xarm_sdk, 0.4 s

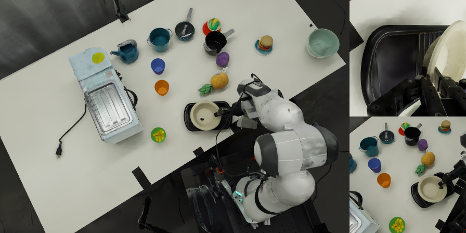R 407 36 67, 14 65 -75, 18 72 67, 12. Camera 182 340 1389, 21 -7 -98, -30 -96 0
arm.set_servo_cartesian([406.8, 35.6, 67.4, 138.2, -1.1, 166.7])
arm.set_gripper_position(118)

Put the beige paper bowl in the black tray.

arm.set_servo_cartesian([410.5, 39.8, 78.7, 137.8, -0.1, 166.5])
arm.set_gripper_position(122)
